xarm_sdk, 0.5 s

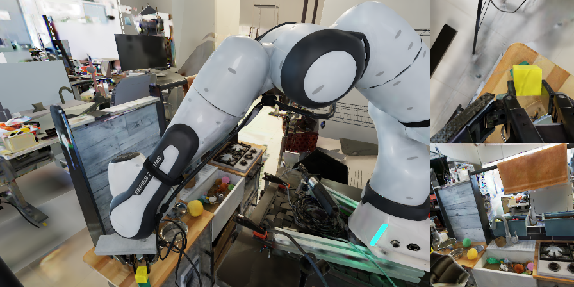R 531 384 76, -9 11 -99, 81 58 -1, 29. Camera 143 604 669, 49 -75 -44, -84 -54 0
arm.set_servo_cartesian([531.5, 383.5, 76.4, -179.6, -8.2, 125.7])
arm.set_gripper_position(293)

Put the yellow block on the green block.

arm.set_servo_cartesian([537.0, 382.6, 76.4, -179.6, -8.3, 126.5])
arm.set_gripper_position(2)
